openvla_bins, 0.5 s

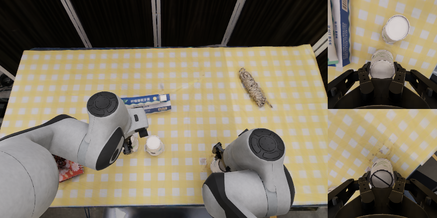R 207 191 734, 1 37 93, 63 72 -29, 56. L -133 112 786, 1 38 93, 29 88 -37, 56. Camera 864, -1 -37 -93

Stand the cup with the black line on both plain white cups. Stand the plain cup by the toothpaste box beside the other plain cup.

128 128 128 128 128 128 168 135 132 127 128 131 135 169
